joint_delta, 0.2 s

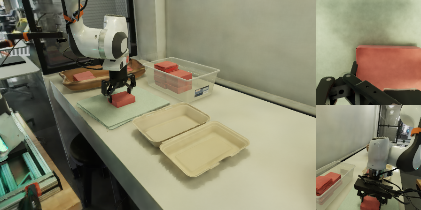R joints -51 36 46 -141 -53 159 134, 451 69 20, 1 15 -99, 100 -8 0, 88. Camera 25 -689 409, 58 68 -45, 75 -66 -5

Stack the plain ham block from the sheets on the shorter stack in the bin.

R570454464508477454570500
